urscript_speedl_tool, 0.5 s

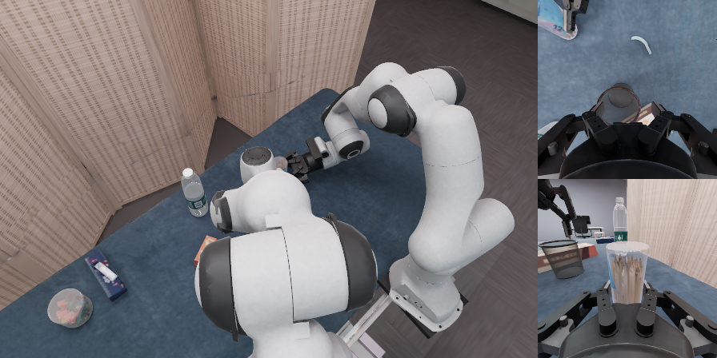R 35 1045 718, -92 26 -28, -29 0 96, 51. L -11 971 493, 6 100 -1, 60 -4 -80, 85. Camera 1091, 0 83 56, 100 0 0

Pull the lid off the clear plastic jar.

speedl(in_tool([0.000, 0.000, 0.000, 0.00, 0.00, 0.00]), a=5) # right
rq_move(221) # right
speedl(in_tool([0.075, -0.088, -0.028, -0.22, 0.52, -0.11]), a=5) # left
rq_move(1) # left
